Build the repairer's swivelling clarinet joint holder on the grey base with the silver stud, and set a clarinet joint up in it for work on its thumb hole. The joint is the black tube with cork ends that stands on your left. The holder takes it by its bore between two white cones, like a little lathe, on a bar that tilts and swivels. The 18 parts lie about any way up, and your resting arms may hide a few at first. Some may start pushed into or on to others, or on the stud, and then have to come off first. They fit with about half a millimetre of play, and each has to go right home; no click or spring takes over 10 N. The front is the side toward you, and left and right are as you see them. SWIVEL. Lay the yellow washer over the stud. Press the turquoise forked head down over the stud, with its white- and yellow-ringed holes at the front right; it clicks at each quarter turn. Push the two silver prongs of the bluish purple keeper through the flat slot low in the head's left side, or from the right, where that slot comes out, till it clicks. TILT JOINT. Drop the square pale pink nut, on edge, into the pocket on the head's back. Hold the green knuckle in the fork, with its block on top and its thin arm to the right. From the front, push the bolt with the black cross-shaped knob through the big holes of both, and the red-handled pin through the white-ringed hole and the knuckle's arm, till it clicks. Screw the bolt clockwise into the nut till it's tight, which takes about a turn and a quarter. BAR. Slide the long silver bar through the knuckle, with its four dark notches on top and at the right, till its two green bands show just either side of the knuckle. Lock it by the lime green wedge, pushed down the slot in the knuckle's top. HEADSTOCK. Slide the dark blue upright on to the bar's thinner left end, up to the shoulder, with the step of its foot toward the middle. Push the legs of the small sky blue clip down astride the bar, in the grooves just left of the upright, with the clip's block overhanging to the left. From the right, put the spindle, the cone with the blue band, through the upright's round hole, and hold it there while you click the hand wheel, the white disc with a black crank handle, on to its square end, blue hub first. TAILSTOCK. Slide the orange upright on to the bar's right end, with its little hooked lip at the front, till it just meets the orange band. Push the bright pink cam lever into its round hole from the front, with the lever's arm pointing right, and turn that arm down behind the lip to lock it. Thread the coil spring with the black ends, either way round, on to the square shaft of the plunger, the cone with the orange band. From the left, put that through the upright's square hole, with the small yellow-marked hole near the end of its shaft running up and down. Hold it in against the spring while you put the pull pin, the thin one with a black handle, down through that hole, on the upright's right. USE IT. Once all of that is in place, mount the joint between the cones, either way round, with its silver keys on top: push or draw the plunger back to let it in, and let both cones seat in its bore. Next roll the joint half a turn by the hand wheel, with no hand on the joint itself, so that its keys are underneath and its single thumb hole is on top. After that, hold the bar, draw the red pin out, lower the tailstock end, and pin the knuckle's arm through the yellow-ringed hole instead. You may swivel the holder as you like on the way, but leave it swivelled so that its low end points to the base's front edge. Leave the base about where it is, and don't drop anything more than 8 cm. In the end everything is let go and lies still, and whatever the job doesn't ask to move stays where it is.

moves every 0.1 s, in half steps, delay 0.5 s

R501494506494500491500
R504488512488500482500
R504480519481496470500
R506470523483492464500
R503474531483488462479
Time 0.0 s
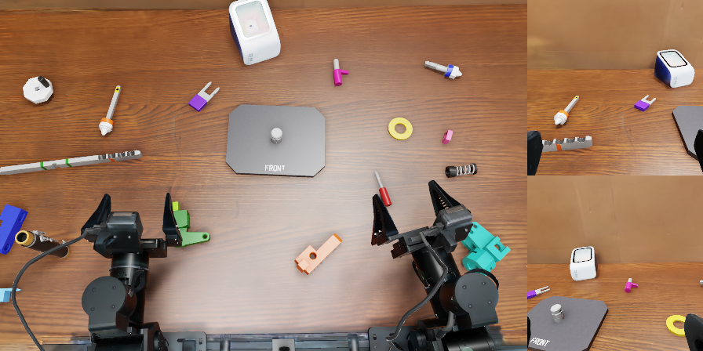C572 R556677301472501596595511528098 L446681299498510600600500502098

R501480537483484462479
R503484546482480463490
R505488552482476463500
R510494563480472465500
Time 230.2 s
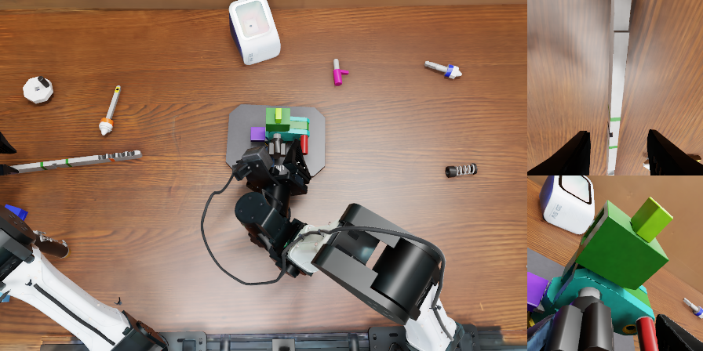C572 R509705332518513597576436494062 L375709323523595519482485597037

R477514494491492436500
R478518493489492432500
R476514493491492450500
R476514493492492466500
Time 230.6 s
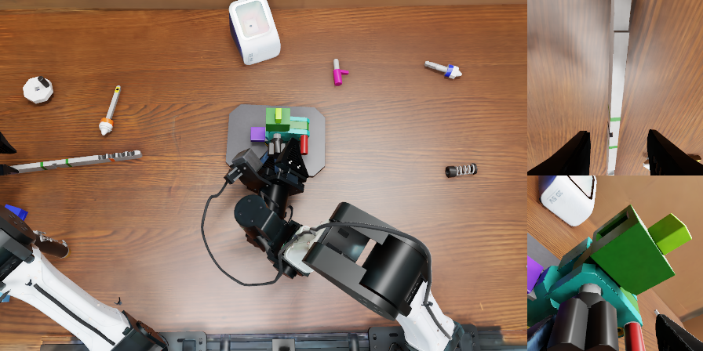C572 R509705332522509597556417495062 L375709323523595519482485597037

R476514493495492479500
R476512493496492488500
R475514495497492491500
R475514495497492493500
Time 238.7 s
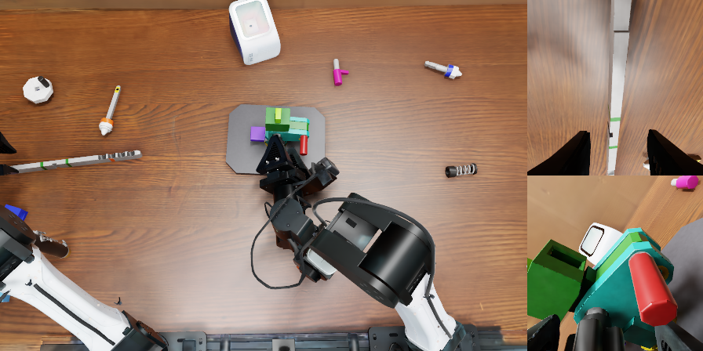C572 R508706333493510599554584495061 L375709323523595519482485597037

R482492495499492451500
R483490496500492447500
R483490496500494447500
R484488499501494445500
R486486500501496445500
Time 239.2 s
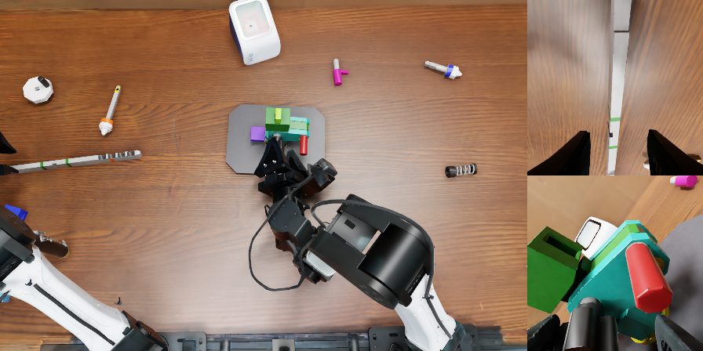C572 R508708332493513599561579494061 L375709323523595519482485597037

R487482501501496445500
R487478501503498446500
R488474504505498447500
R486472503505498450500
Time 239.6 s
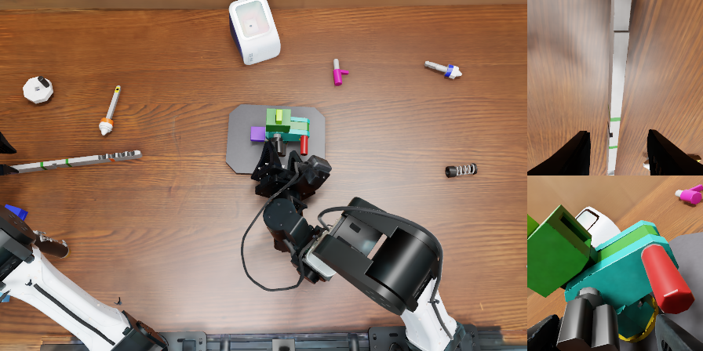C572 R507709332494517598579561495061 L375709323523595519482485597037

R483470503505496450500
R482468502505496450500
R481468504505496450500
R481466504505496450500
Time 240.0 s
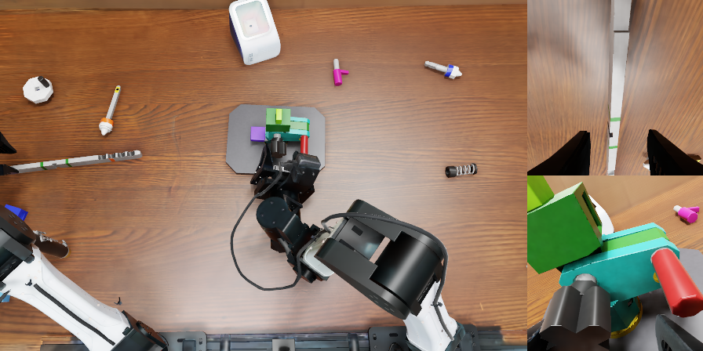C572 R507711331498521598594535495061 L375709323523595519482485597037

R482466505505496450500
R481464506505498450500
R484466506505498450500
R483470503503498449500
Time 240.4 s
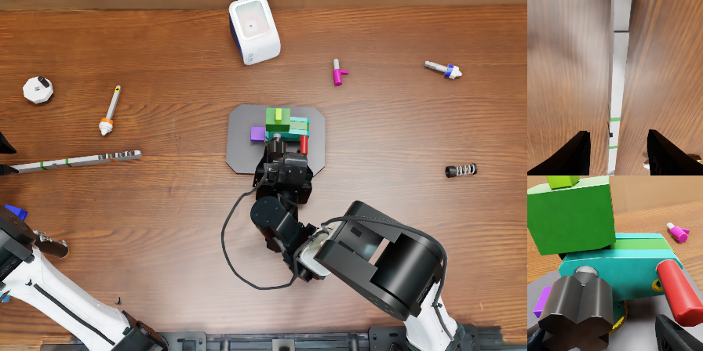C572 R508711331503521598600507495061 L375709323523595519482485597037

R482474502502496448500
R482478502502496448500
R482480502500496447500
R484484501501496445500
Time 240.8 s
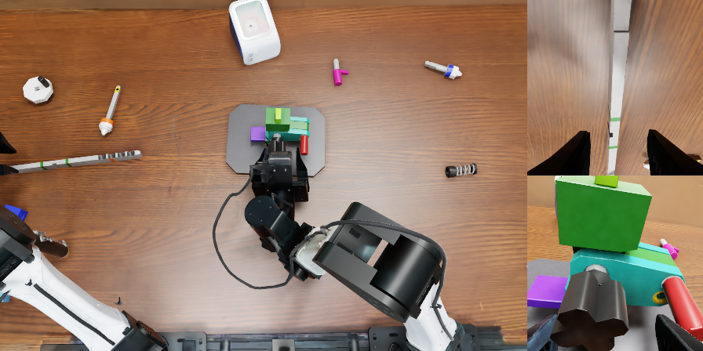C572 R508711331507520598598480497061 L375709323523595519482485597037

R484488501500498444500
R484494501498498443500
R483498500498496443500
R484500499498496443500
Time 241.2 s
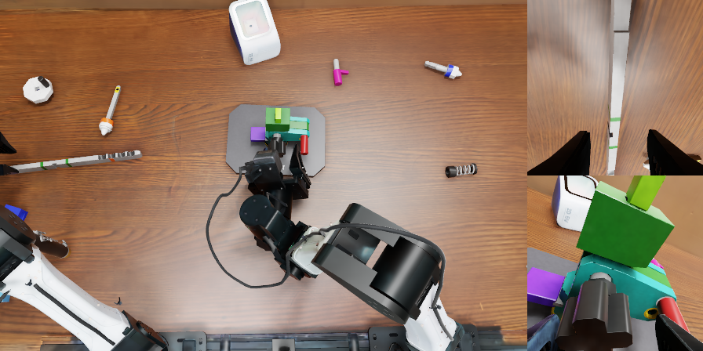C572 R508709331511518598590456498061 L375709323523595519482485597037

R483500500498496443500
R483500500496496442500
R483498500496496442500
R481498499496496442500
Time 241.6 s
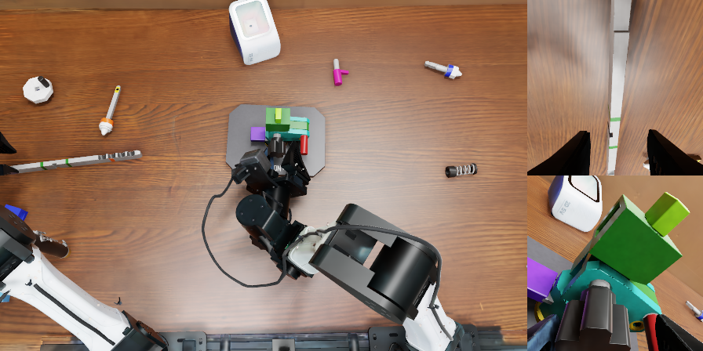C572 R508707332516514598574433498061 L375709323523595519482485597037

R481498499497496440500
R481500499497496440500
R483504500496496453500
R481504499494496469500
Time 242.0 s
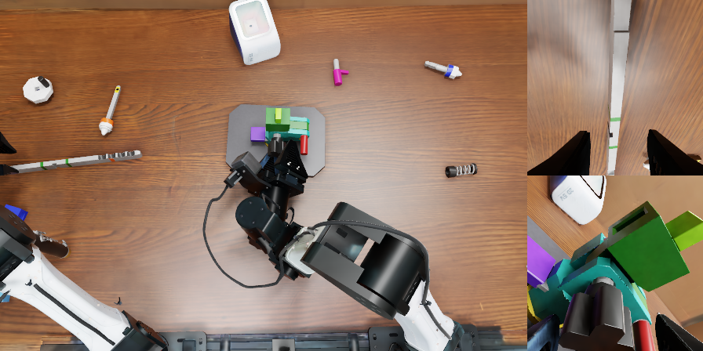C572 R508707332519510598553416499061 L375709323523595519482485597037

R480500501497496486500
R480498501499496494500
R478498500
R478498500
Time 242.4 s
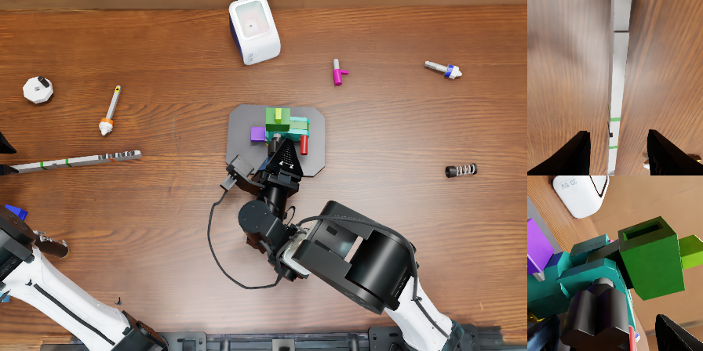C572 R508707332520505598530405499061 L375709323523595519482485597037

R483500500
R490504500
R494506501
R497504501
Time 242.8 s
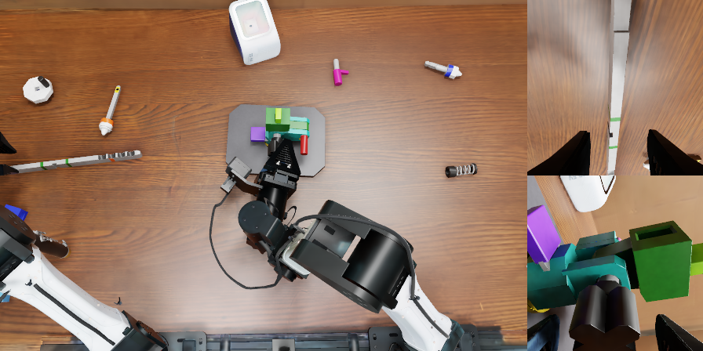C572 R509707332521505598521402501061 L375709323523595519482485597037

hold
hold
hold
R497500501502500501460
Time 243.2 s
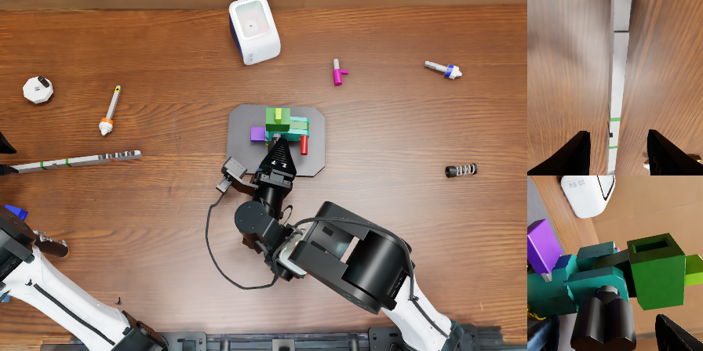C572 R507707332520505598521402501061 L375709323523595519482485597037

R497500501502500501460
R497500501500500500479
R500500500500498500489
R500500500500498500489
R500500500500500500489
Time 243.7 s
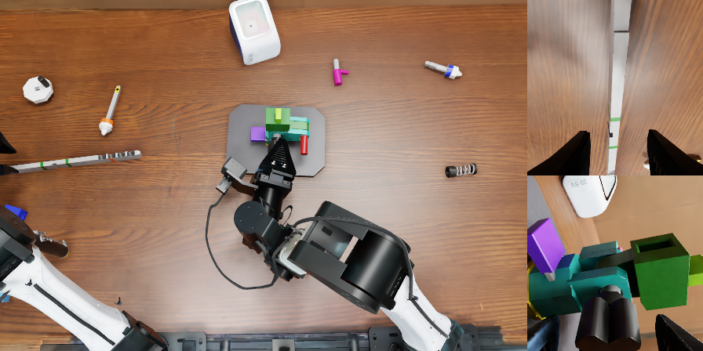C572 R506707332520505598520402501051 L375709323523595519482485597037

hold
hold
hold
hold
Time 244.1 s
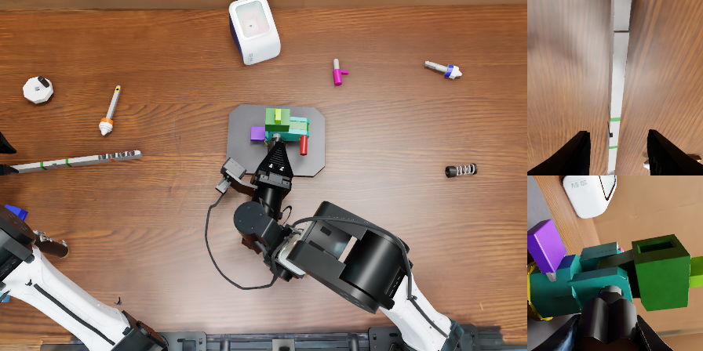C572 R506707332520505598520402501031 L375709323523595519482485597037

R498500499501500516490
R499500497502500533490
R500500500502502547490
R504498501503502556490
R504498501504502561490
R504500501504500561490
R504498501504500561490
R504498501503498563490
R503498499501498562490
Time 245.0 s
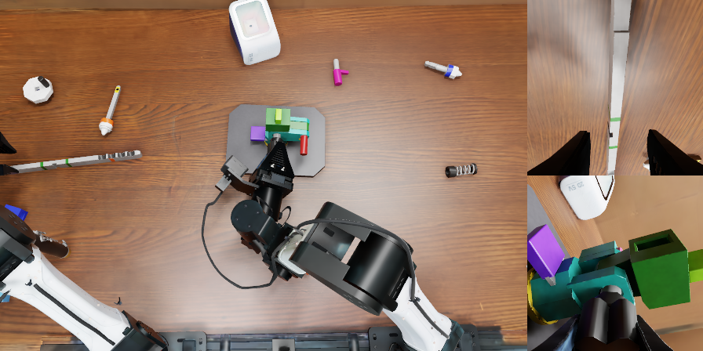C572 R506707332520507598532405500031 L375709323523595519482485597037

R503498499501496562490
R503498499502496564490
R503498499503496563490
R504498498501498562490
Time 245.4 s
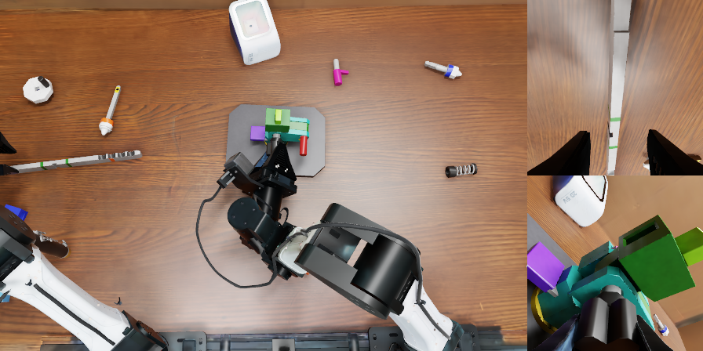C572 R506707332519510598556417497031 L375709323523595519482485597037

R506498499500498560490
R506498499501498562490
R506498499501498562490
R506498499500498560490
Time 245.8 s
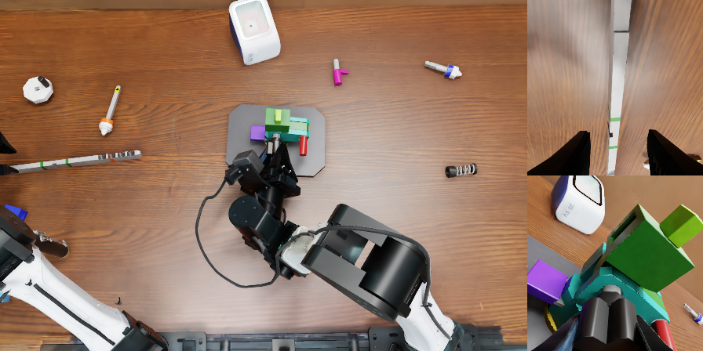C572 R505707332516513598577436496031 L375709323523595519482485597037

R506498499500498560490
R506498499500498560490
R508498498500498560490
R508498498500498560490
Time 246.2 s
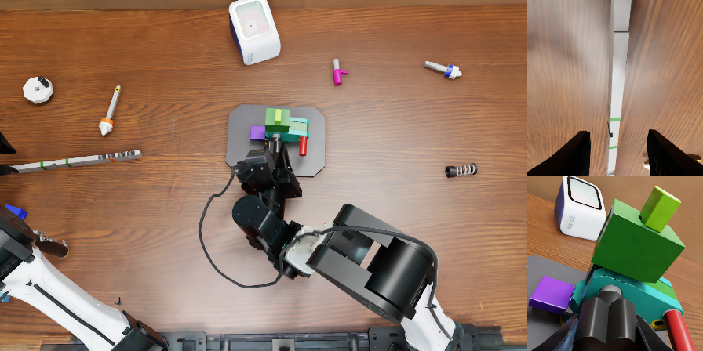C572 R505708332512516598592460496031 L375709323523595519482485597037

R508498498500498560490
R508498498501498559490
R508498498499500558490
R508500498499500558490
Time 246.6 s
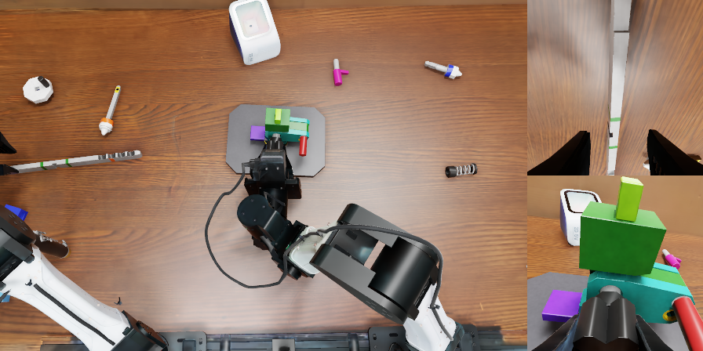C572 R505707332507517598599487495031 L375709323523595519482485597037

R508498498499500558490
R508500498499500558490
R508500498499500558490
R508502498499500558490
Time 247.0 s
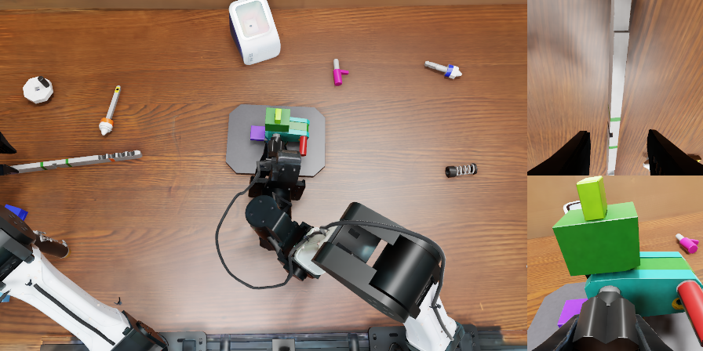C572 R504707332501517599599516497031 L375709323523595519482485597037

R507502497499502558490
R507502497499502558490
R508502498499502558490
R508504498499500555490
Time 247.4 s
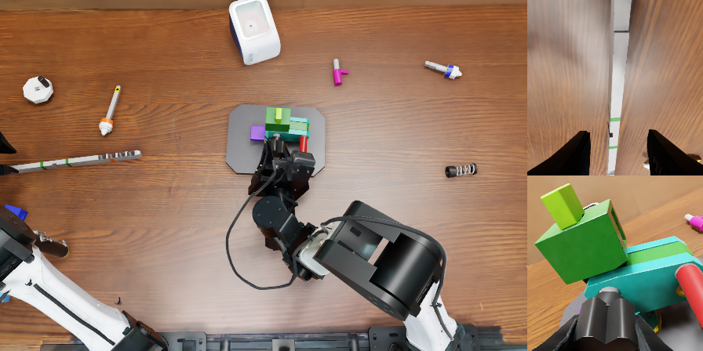C572 R504707332495516599590543497031 L375709323523595519482485597037

R508504498498500552490
R509504497498500535490
R509504497497502522490
R509504497498502511490
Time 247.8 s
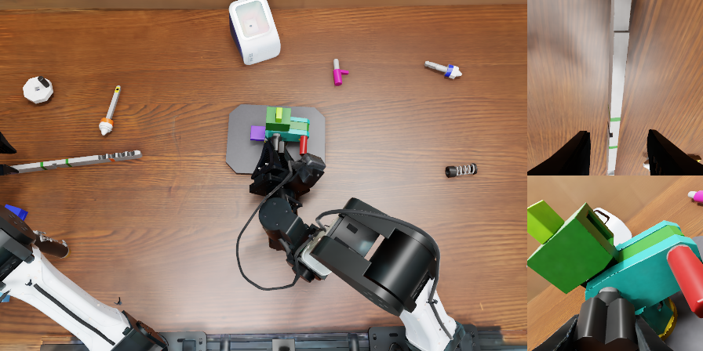C572 R504707332492513599575566498031 L375709323523595519482485597037

R511506498498502506490
R511506498
R511506498
R509506497
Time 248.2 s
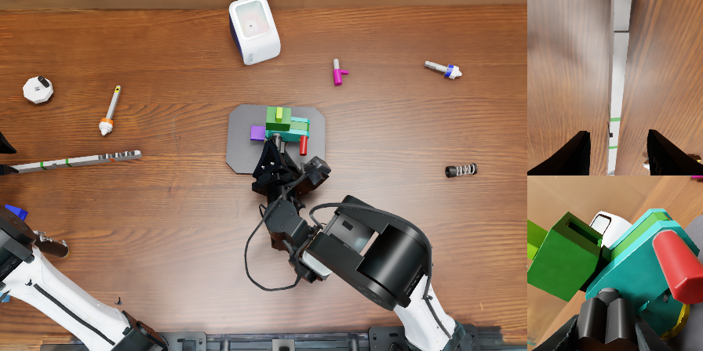C572 R504706333489510599558581498031 L375709323523595519482485597037

R509506497
R507506497
R507506497
R507504497
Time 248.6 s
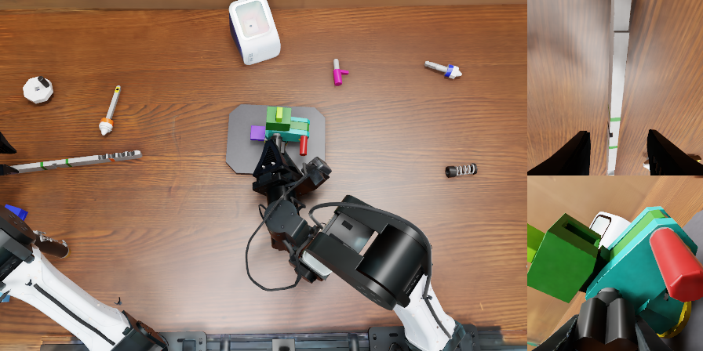C572 R504706333489510599555583498031 L375709323523595519482485597037

R507504497
R506504499
R506502499
R506502499
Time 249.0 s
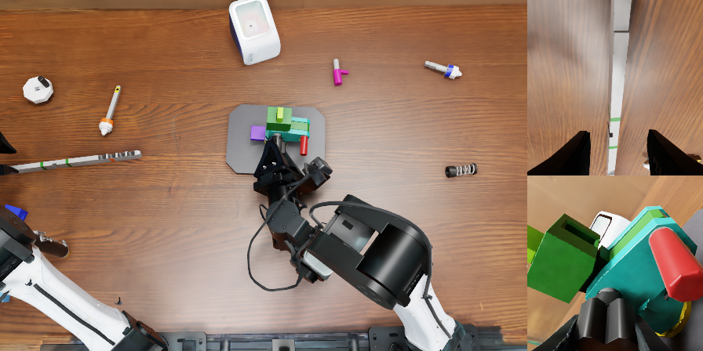C572 R504706332488510599554584498031 L375709323523595519482485597037

R504502501
R504500501
R504500501
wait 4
R500500500500500500532
R498502499500500500532
R496494502502500504519
R488482507505498506500
R485484507505496506500
R484484506505494506500
R483484508505494506500
R481484506505494506500
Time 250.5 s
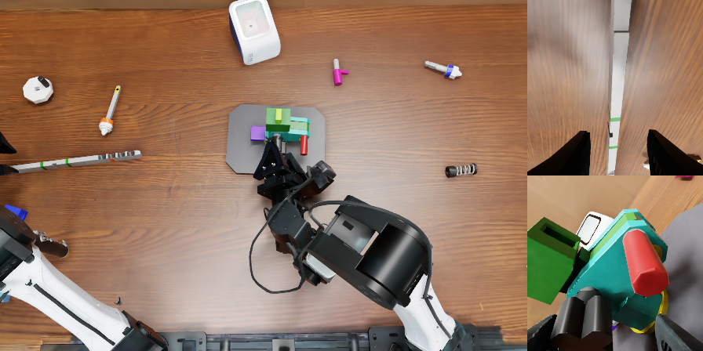C572 R507709331491513599557582494061 L375709323523595519482485597037

R478482504504492491500
R476486503502492472500
R478486504501492460500
R481480506503494453500
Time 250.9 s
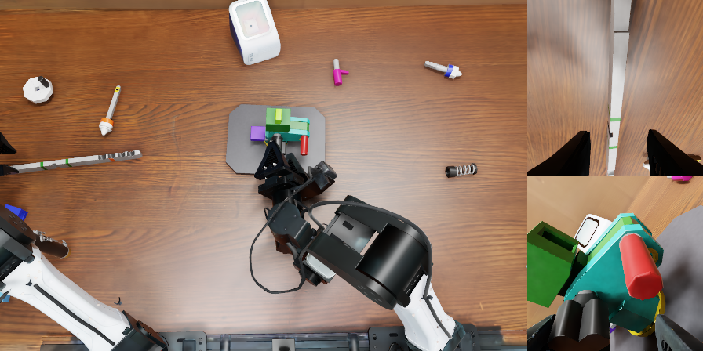C572 R507709331492513599557582494061 L375709323523595519482485597037

R484480506502496451500
R485478504503496449500
R487476505505496450500
R488474507505496450500
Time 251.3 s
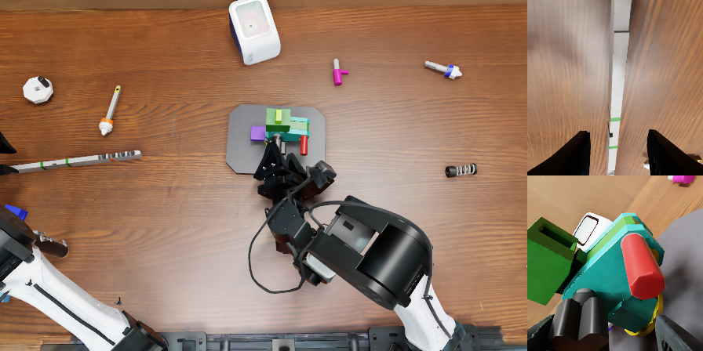C572 R507709331492514599563578494062 L375709323523595519482485597037

R487472505505498447500
R487470505506498448500
R485466507507498451500
R485466507507498451500
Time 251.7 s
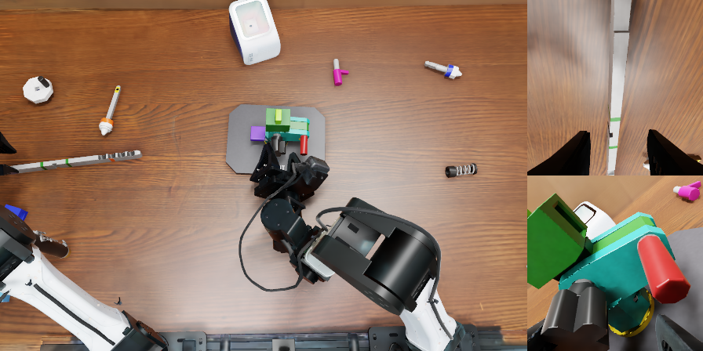C572 R507710331494518598581559494062 L375709323523595519482485597037

R483462508507498451500
R483460508506498453500
R482460509506496453500
R482458509507496454500
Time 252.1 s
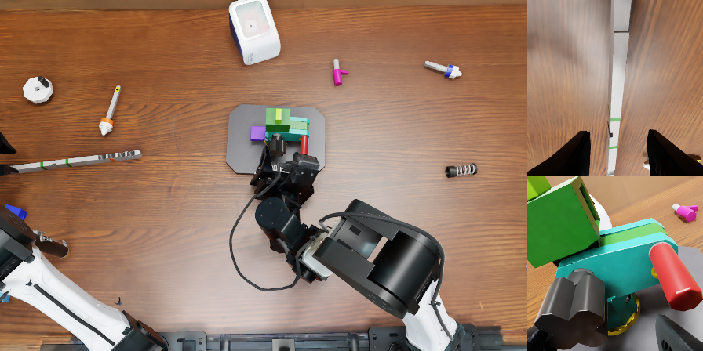C572 R507712331498521598594533494062 L375709323523595519482485597037

R480460508507496454500
R483462508507498451500
R484464509505498450500
R484468506503498449500
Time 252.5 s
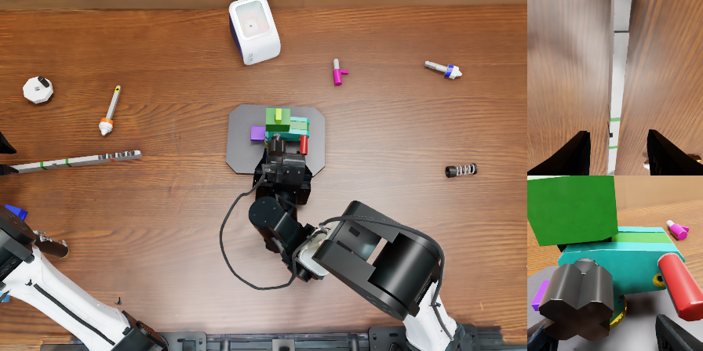C572 R508712331504522597600505495062 L375709323523595519482485597037

R482470505503498449500
R481472506504498452500
R484476506503498449500
R485482507502498448500
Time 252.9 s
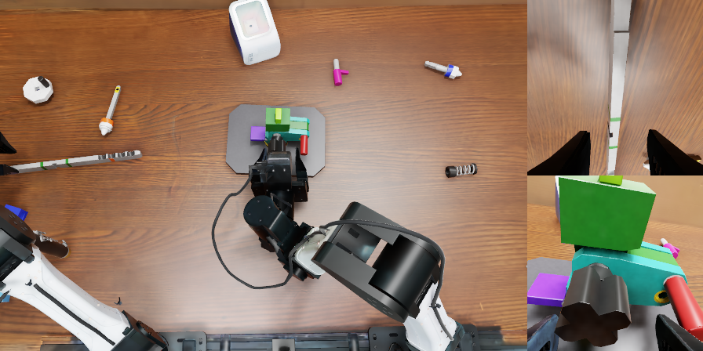C572 R508711331508521598598479497062 L375709323523595519482485597037

R487486505500498447500
R485490504500498447500
R483490503500498447500
R482492505501498445500
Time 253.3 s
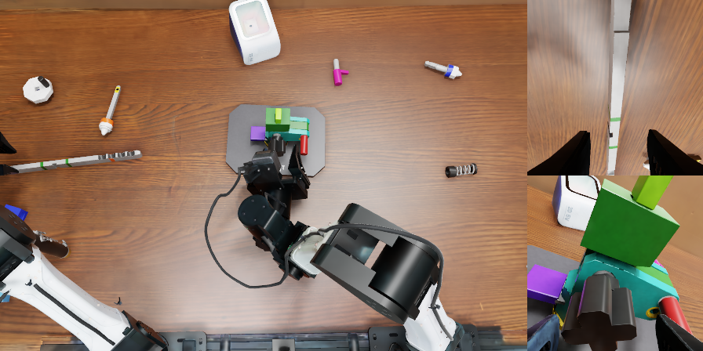C572 R508709331512518598589455497062 L375709323523595519482485597037

R485492504500498444500
R485492504498498443500
R485492504498498443500
R482492505500498444500
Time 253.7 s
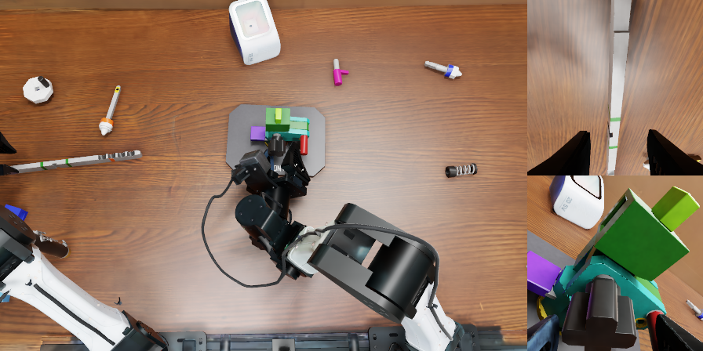C572 R508708332516515598573432498062 L375709323523595519482485597037

R483494503498498443500
R483496503496498442500
R483494503498498457500
R483496503498496474500
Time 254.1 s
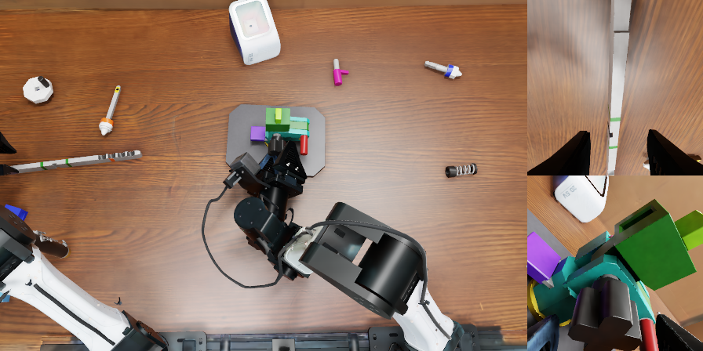C572 R508708332519511598553415499062 L375709323523595519482485597037

R483496503499496487500
R483496503
R483494503
R483496503
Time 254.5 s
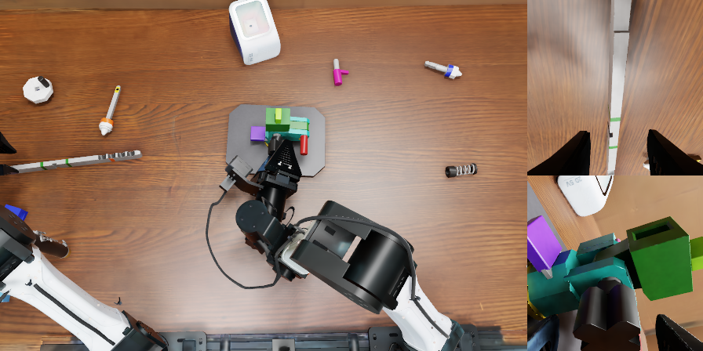C572 R508708332521506598529404500062 L375709323523595519482485597037

R483496503
R486498503
R492500502
R496500502
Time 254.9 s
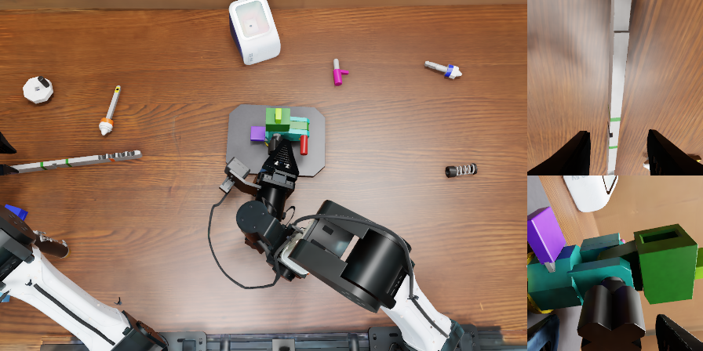C572 R508708332521506598519402501062 L375709323523595519482485597037

hold
hold
R497500501502498501460
R497500501502500501460
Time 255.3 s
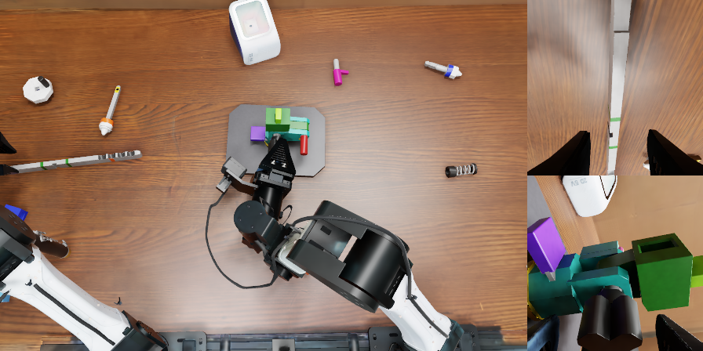C572 R506707332521505598520402501062 L375709323523595519482485597037

R500502500498500499479
R500502500498500499490
R500502500498500499490
R503502499498500499490
hold
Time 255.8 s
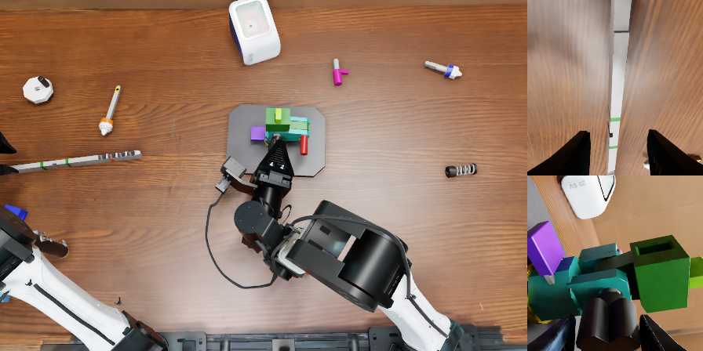C572 R506707332520504598521402500036 L375709323523595519482485597037

hold
hold
hold
R503500502501500516490
